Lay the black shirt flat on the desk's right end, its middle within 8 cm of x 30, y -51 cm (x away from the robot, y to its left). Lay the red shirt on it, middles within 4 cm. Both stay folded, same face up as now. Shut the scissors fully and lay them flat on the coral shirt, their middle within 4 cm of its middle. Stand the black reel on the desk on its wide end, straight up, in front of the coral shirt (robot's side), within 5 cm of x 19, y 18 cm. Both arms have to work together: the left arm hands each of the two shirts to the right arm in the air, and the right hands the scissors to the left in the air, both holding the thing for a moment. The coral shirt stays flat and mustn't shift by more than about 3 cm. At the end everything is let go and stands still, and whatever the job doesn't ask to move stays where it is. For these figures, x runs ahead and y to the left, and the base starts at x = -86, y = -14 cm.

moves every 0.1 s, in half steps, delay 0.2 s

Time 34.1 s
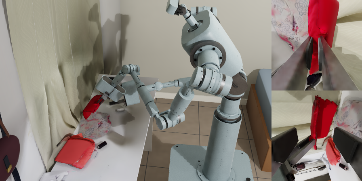C535 R456789643403520485521598495070e618768675 L443788631448584514419446520009e533764560 E500566

Le489498491
hold
hold
hold
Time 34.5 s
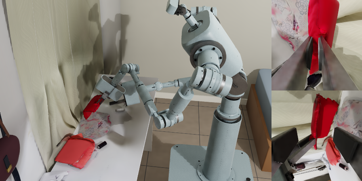C535 R456789643403520485521598495070e618769675 L443789631448584514418446520009e532764560 E500566

R488502498500500502482
R477504495500500502482
R465504495500500500493
R457504494
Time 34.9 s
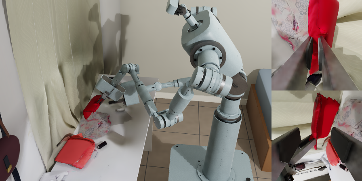C535 R454789642403519485520598495055e615769675 L443789631448584514418446520009e532764560 E500566

R453502492
R453502494
R465500495
R475500497
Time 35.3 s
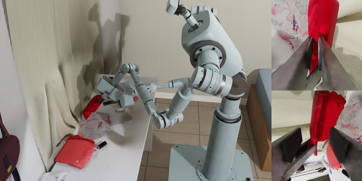C535 R444790640403519485520598496054e607769674 L443788631448584514418446520009e532764560 E500566

R488502500500500500460
R496500501500500500460
R500500500500500500463
R500500500500500500477
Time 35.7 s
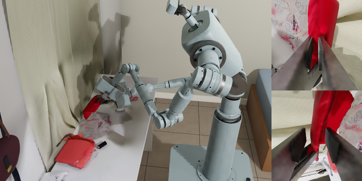C535 R442790640403519485520598496024e603769674 L443788631448584514418446520009e532764560 E500566

R500500500500500500478
R500500502500500500478
hold
hold
